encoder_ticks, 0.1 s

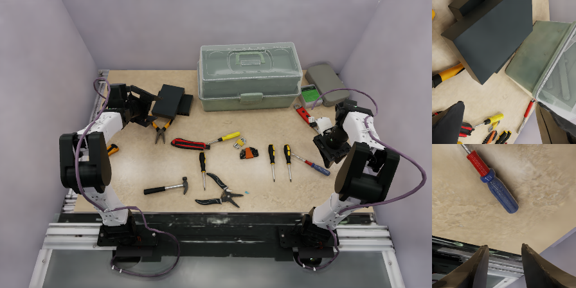R joints -16 96 69 -63 2 -42, 247 -411 98, -1 0 -100, 42 -91 0, 36. L joints 4 102 64 -5 22 -67, 461 244 128, 69 -32 -65, 56 -33 76, 82. Camera -159 14 975, 48 -1 -88, 0 -100 1
1869,3145,2837,1330,2065,1567,36,2092,3208,2777,1994,2293,1281,82

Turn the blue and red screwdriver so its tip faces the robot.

1862,3157,2825,1358,2063,1616,37,2092,3208,2777,1994,2293,1281,82
